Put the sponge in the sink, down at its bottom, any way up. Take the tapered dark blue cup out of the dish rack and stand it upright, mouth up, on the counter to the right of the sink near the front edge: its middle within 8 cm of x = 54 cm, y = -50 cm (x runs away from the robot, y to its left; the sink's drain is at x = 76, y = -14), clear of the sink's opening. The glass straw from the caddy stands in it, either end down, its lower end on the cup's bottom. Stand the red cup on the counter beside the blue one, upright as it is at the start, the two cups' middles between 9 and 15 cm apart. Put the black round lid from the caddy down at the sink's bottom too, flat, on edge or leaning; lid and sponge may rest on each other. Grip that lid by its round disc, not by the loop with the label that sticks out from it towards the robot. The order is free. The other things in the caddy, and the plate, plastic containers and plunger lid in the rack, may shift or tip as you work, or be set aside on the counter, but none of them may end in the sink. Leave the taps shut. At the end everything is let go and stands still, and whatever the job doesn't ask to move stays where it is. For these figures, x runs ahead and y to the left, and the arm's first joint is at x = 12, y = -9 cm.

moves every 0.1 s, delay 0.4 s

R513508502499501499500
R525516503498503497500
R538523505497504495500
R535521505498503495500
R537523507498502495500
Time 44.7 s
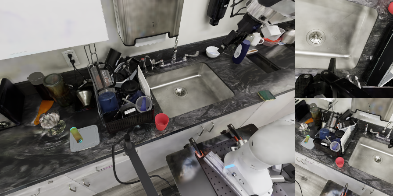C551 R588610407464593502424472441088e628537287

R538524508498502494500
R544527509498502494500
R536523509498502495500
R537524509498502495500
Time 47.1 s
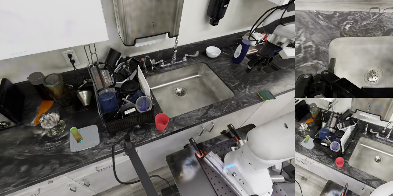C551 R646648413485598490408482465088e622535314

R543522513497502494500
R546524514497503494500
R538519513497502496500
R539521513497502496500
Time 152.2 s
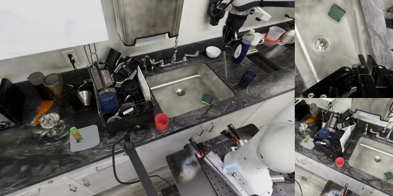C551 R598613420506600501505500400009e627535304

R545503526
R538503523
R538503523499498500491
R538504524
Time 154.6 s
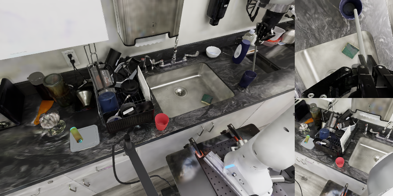C551 R650620442504600500504500400009e616536327

R503501506
R503501506
R504501505
R503501503
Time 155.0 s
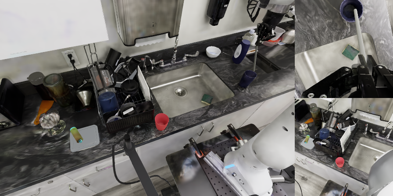C551 R651621442505600500504499400009e615537328

R502501502
hold
hold
hold
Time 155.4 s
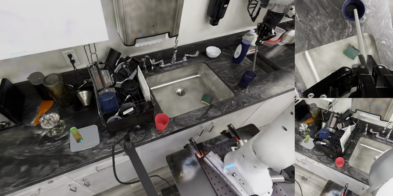C551 R652621444504600500506500400009e615537330

hold
hold
R501514499
R502529499
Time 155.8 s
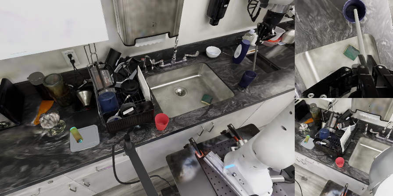C551 R652622444504600500506500400009e614538331

R503537499
R503547498
R503550498
R502546498
R501542498
R500537498
R498531498
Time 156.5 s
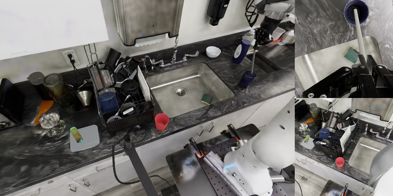C551 R654632445504600501505500400009e613539334

R498527498
R497522497
R497519497
R496513497
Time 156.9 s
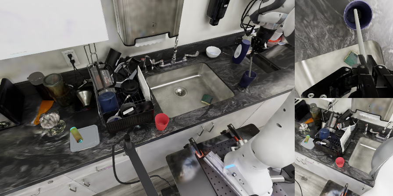C551 R656643445504600500505500400009e610540338

R495512497
R495512497
R494513497
R495514497
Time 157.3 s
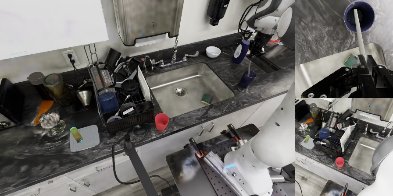C551 R656648445505600500505500400009e609542341

R495512497
R495509497
R494507497
R494505497
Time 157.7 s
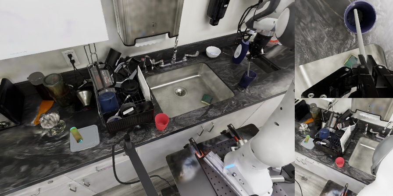C551 R656650445504600500505500400009e609542342

R495504497
R496502497
R497499498
R498498498
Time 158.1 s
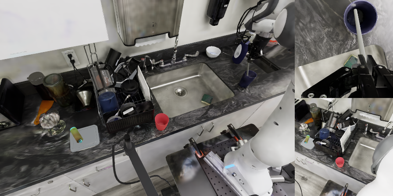C551 R656652445504600500505500400009e609543343

R498497499
R498497499
R499498499
hold
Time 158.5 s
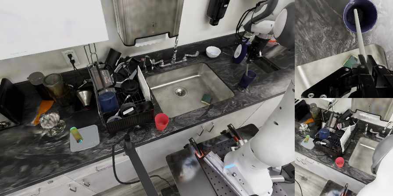C551 R656653444504600500506500400009e609543342

hold
hold
hold
hold
